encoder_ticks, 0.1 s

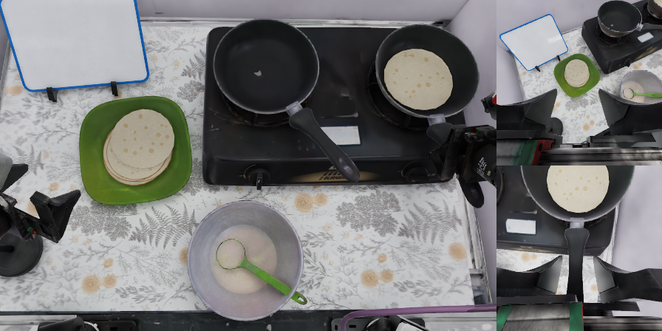R joints -25 82 70 -37 -23 -22, 352 -412 194, 71 8 -70, 10 -99 -1, 62. L joints 14 53 65 -44 34 19, 270 283 296, 82 -38 -43, -42 -91 0, 92. Camera 145 -3 852, 26 -3 -96, -1 -100 3
1760,2983,2844,1631,1792,1803,62,2202,2649,2785,1550,2439,2264,92

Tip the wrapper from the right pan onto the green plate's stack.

1764,2989,2849,1632,1802,1807,62,2202,2649,2785,1550,2439,2264,92
